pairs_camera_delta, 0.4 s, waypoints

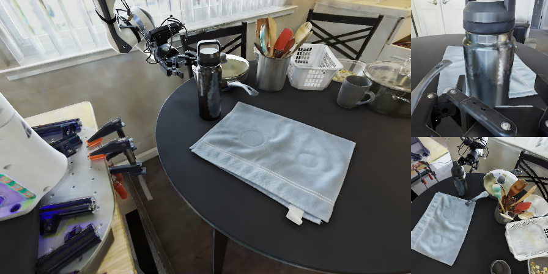R -45 -235 715, 72 57 -41, -69 53 -48, 89. Camera 481, -4 -73 -69

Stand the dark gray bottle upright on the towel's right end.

position x=+9 y=+4 z=+4 rotation rx=-2.3 ry=-2.5 rz=-2.1
